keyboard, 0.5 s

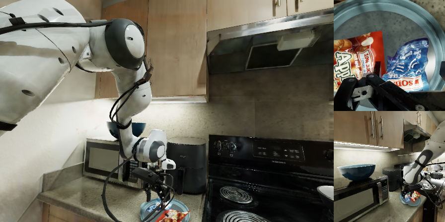R -39 390 650, 0 100 1, -79 0 61, 85. Camera 424, 0 -7 100, 100 -3 0

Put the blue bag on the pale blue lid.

> d3 r108 w7 z4
